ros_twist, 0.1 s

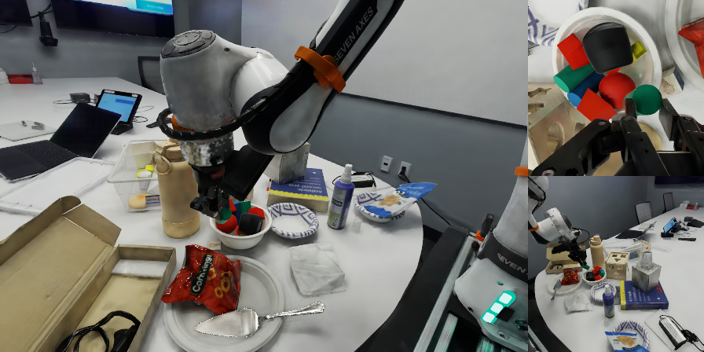R 473 277 125, 20 -29 -94, -32 89 -34, 28. Camera 75 565 446, 63 -65 -43, -70 -71 6

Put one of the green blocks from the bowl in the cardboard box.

twist: {linear: {x: 0.020, y: 0.132, z: -0.019}, angular: {x: 0.17, y: -0.14, z: -0.68}}
gripper: {position: 0.000}
